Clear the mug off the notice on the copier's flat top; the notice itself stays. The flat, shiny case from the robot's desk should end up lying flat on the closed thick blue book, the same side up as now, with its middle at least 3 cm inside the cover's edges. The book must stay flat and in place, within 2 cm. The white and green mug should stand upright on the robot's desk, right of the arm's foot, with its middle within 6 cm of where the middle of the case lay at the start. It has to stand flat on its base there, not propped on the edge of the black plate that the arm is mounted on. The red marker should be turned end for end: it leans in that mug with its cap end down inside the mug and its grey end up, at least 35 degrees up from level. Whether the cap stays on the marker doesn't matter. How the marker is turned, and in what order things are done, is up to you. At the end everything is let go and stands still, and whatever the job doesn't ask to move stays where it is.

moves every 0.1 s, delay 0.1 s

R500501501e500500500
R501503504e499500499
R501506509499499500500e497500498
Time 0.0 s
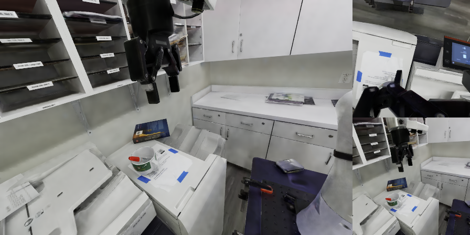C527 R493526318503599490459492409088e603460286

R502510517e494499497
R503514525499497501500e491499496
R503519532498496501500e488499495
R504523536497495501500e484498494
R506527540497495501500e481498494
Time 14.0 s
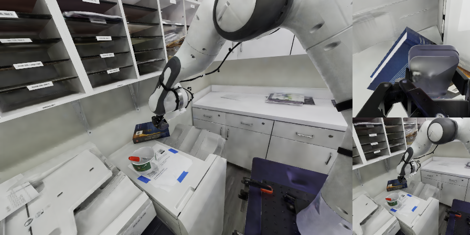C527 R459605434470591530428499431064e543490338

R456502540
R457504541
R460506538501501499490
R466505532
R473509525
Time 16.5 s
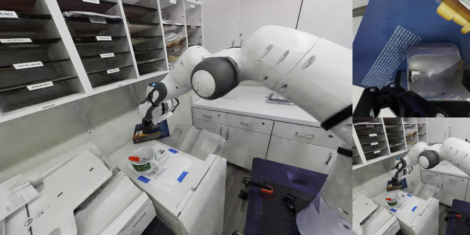C527 R441618451471591531427500432088e532519348

hold
R501500498
R501501498
hold
hold
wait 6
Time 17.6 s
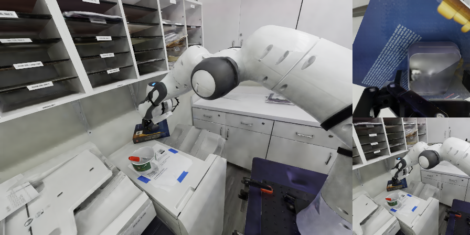C527 R441618451471591530427500432088e532518348

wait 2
R500498500
R500498500
R501498500
R504488497
R507478493
R512463485501499500469
R515452478501497500469
R515455467500490500472
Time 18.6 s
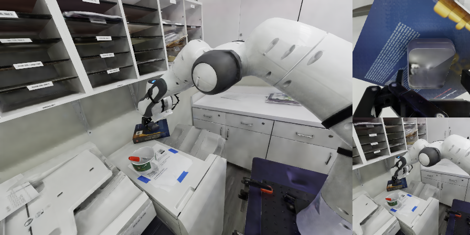C527 R442612449471591531427500431080e533513346

R514462459500484499481
R511474452499478499490
R508482449499474499500
R506486449500473500500
R506487450500472500500
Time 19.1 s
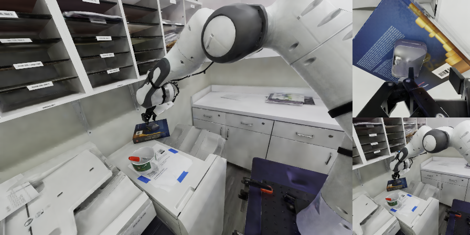C527 R445600436468592523444501417056e539497342

R505486451500472501500
R504485451500472501500
R504485452500472501500
R504485451500471500500
R504485450499471500500
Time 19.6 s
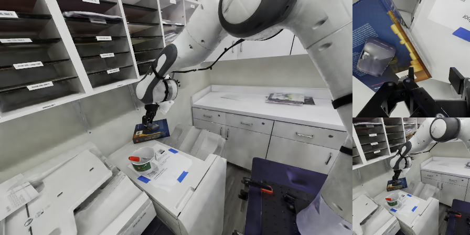C527 R445597419463592511475502403056e547488340

R504485449499472500500
R505486449498472500500
R505488448498472500500
R506490448498472500500
R505492449498473500500
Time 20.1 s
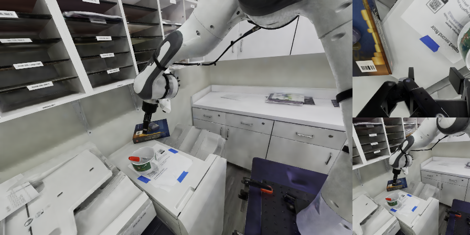C527 R445593401463593498511502401056e553481337

R506494449498474500500
R505495452498475500500
R505494464499482501500
R504495469499485501500
R504495473498486501500
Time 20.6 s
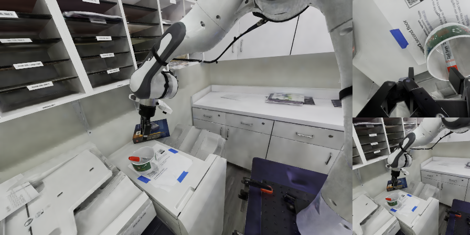C527 R446593385467594487539501408056e556478335

R504496474498487501500
R503496477498489501500
R502495484498492501500
R502495486498493501500
R502494488498494502500
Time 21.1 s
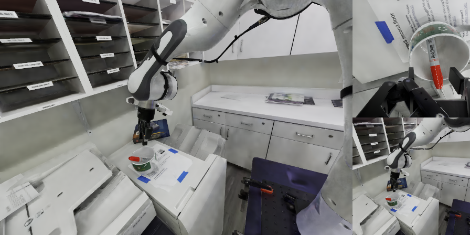C527 R447594377470594483551500414056e556477333

R502494488498494502500
R502494487498494502500
R501494487498494501500
R501494487498494501500
R500494490499496502500
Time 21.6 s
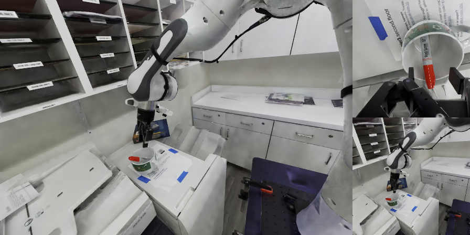C527 R448595373472594481556500417056e557476333

R500494494499497502500
R500493496
R500493498
R499493498
R499493498
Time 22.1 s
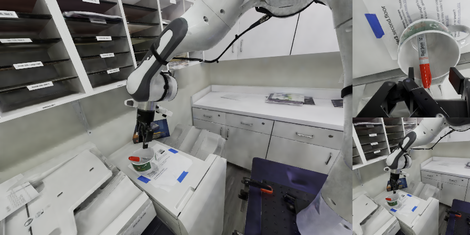C527 R448595372472594480558500419056e557476333

R499494498
R500496498
R500498498
hold
hold
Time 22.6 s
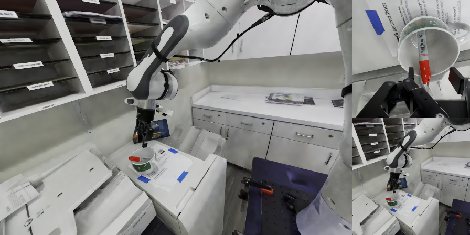C527 R448593371471593479559500419056e558475332

hold
hold
hold
R497509499500499500482
R494518497500498500482
R490529495500497500485
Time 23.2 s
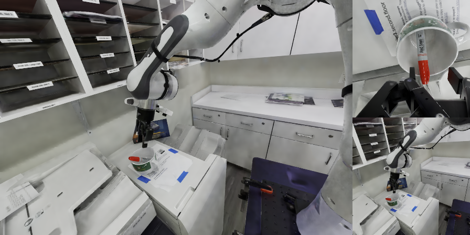C527 R448594371471593479559500419049e558476333

R486537494500497500494
R485533497
R483532500
R482529503503500501500
R482527504503500501500
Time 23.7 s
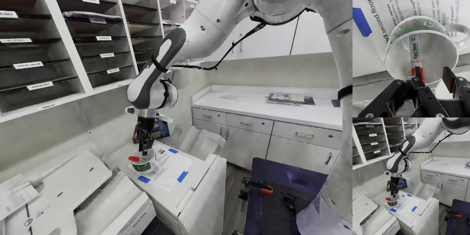C527 R448602366473593475561497421038e555479336

R483523505503500501500
R484521506503501501500
R484519507503501501500
R485519508503501501500
R486516508503501501500
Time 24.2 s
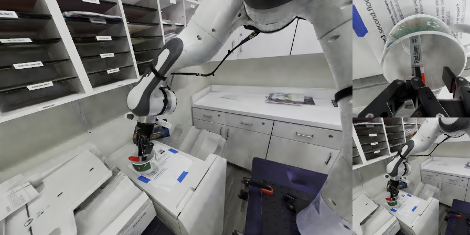C527 R446608365473593475562497422038e553482338

R486516507504501501500
R487518506504501501500
R486519505503501500500
R487518504503501500500
R488517503
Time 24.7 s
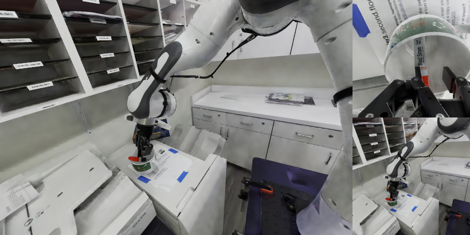C527 R445609366472593476562498422038e552483339

R490516503
R490515503
R491514504502502500462
R492513503502502500462
R493508503501501500465
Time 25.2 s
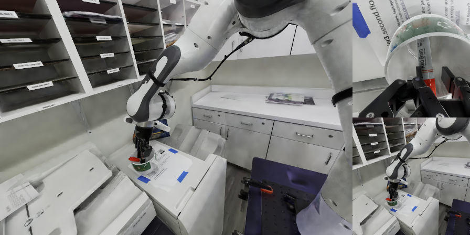C527 R443612365472593477562499422030e550485339

R495501504501501500474
R499501503500501500478
R500501503500501500478
R500501503500500500478
R500501503
